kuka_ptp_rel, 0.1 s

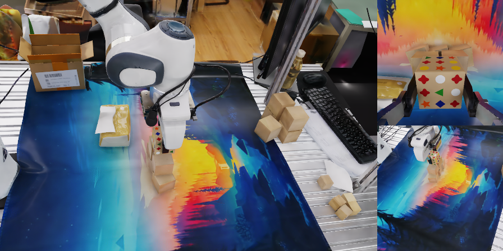R joints -6 -3 7 -148 1 146 42, 443 7 138, 0 0 -100, 6 -100 0, 55. Camera 324 -537 778, 22 66 -72, 98 -17 14

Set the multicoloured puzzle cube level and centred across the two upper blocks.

PTP_REL {A1 -0.01, A2 0.39, A3 -0.02, A4 -0.02, A5 -0.09, A6 0.40, A7 0.05}
GRIP(14.4)
